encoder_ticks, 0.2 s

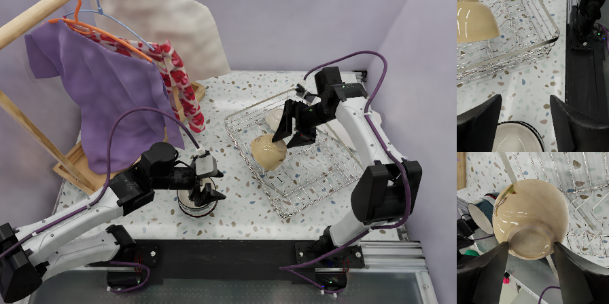R joints 7 92 84 -65 -35 14, 291 -160 203, 14 59 -79, 1 -80 -60, 57. L joints -48 54 37 -5 32 12, 145 16 211, 13 -94 -33, -99 -14 1, 59. Camera -164 0 952, 48 0 -87, 0 -100 0
2127,3100,2998,1304,1651,2212,57,1505,2667,2467,1994,2413,2184,59

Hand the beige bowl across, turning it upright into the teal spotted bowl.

2094,3016,2878,1426,1432,2270,16,1494,2664,2391,2285,2396,2037,60
